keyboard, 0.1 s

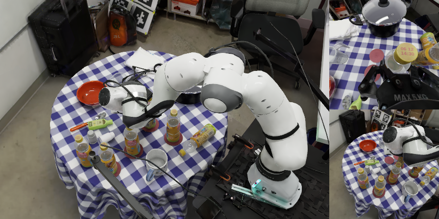R -71 1155 892, 48 77 43, 67 0 -75, 61. Camera 1276, 0 79 61, 100 0 0

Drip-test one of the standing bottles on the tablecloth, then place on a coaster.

> x40
